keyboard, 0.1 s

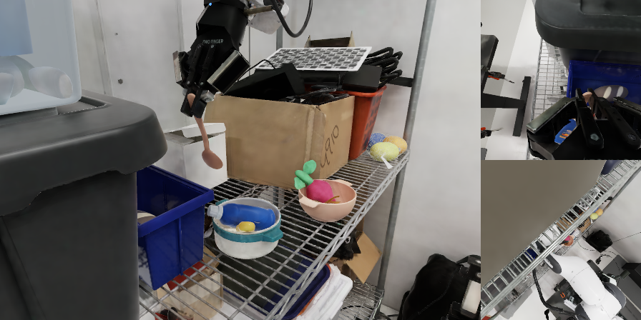R -71 94 458, -32 82 -47, -81 2 58, 15. Camera 361, -1 36 93, 100 2 0

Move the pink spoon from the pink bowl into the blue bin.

> a6 s1 e1 x15
